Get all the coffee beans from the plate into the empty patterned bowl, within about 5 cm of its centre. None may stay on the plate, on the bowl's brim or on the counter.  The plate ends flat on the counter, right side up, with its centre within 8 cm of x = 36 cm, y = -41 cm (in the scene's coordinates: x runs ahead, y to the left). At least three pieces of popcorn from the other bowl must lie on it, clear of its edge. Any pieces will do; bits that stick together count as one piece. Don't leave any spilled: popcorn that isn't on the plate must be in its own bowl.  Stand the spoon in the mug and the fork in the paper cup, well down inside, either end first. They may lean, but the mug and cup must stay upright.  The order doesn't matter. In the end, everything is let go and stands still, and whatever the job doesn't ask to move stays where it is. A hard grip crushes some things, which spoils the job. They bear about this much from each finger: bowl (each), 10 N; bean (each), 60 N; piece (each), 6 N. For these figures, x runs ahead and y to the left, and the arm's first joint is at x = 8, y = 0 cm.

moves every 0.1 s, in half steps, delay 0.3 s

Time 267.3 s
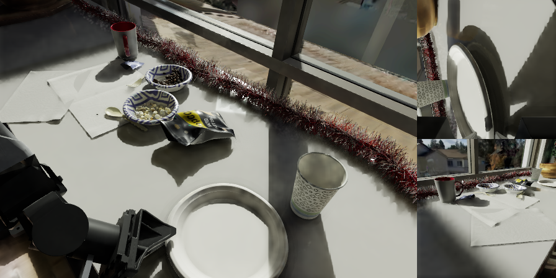C542 R484611313584553503447584493023

R495368541471484499516
R502382559464482502516
R502424573465484508507
R499456565467490509500
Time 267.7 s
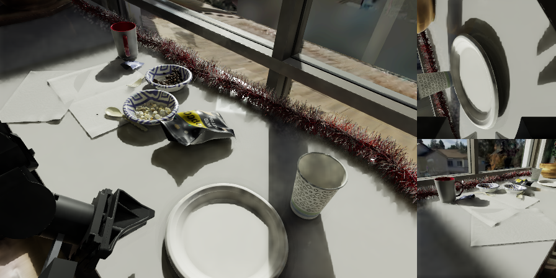C542 R476599316580559506441581493028

R498472559471496511500
R497478557473498510500
R502474559475498508500
R502472561477500508500
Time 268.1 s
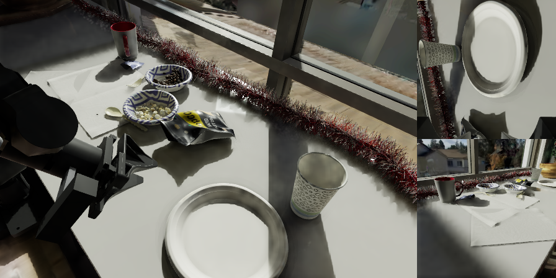C542 R474590332574567510437574476040

R506470534482506501500
R508476533484506503500
R505482544483506507500
R506488564484500513500
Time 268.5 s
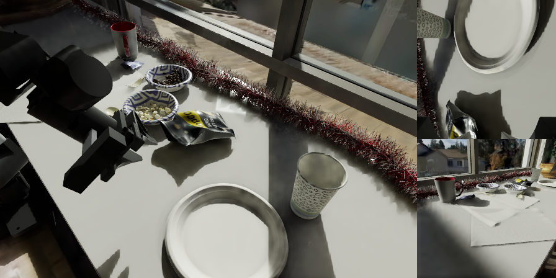C542 R472590346565576510432563462040

R513490542487504506500
R513490540487506506500
R506486552485504509500
R508482572485500509500
